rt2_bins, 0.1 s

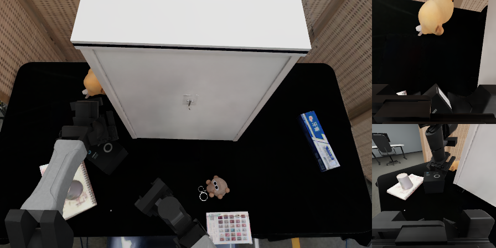R 308 114 75, 49 76 -42, 84 -54 0, 51. L 473 310 65, 44 17 -88, 35 -94 -1, 74. Camera 239 -1 906, 36 2 -93, 13 -99 3

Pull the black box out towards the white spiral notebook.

0 128 128 128 128 128 128 75 123 126 128 128 129 127 0
